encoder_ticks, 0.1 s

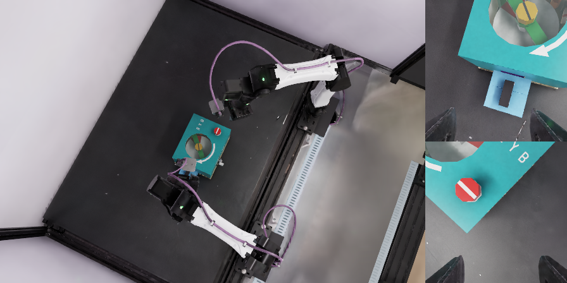R joints 36 94 93 -70 -3 -10, 291 -85 213, 24 24 -94, 72 -70 0, 49. L joints -7 90 83 -62 26 65, 340 186 200, 25 -48 -84, -95 -27 -13, 50. Camera 192 275 1369, 9 -20 -98, -90 -43 0
2456,3116,3109,1255,2009,1936,49,1973,3077,2988,1346,2348,2784,50

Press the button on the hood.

2406,3016,3013,1268,2021,1982,50,1977,3014,2937,1350,2300,2677,50
